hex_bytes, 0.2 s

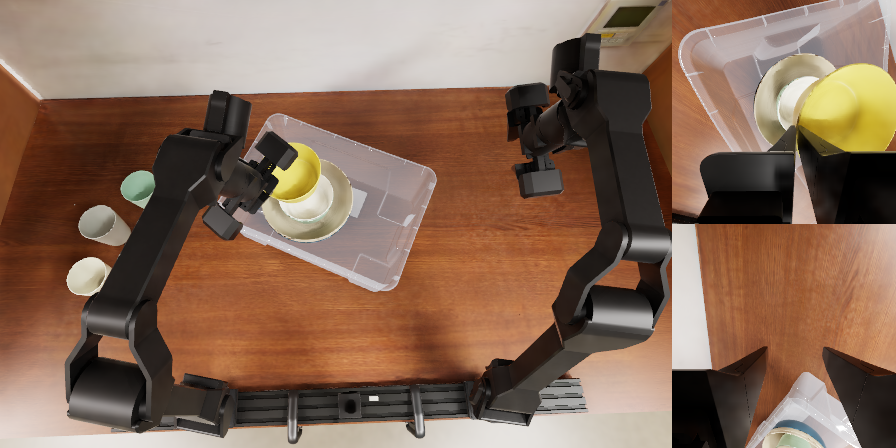R 330 579 368, 4 96 29, 11 28 -95, 50. L -126 598 294, 19 94 29, 62 -34 71, 0. Camera 794, 0 93 36, 100 0 0

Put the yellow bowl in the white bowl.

8008008008008008006D178D7F9A6B8EC8557BEFFF
